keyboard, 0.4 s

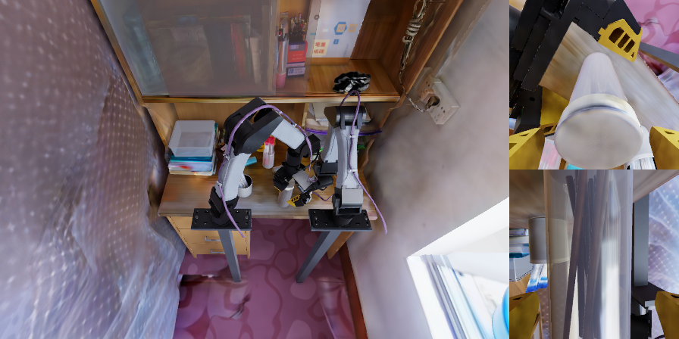R 140 873 532, -92 34 -16, 16 -2 -99, 84. L 136 802 540, -2 100 -1, -70 -2 -71, 75. Camera 965, 0 80 60, 100 0 0

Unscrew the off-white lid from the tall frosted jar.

R> x22 L> s1 e1 x22
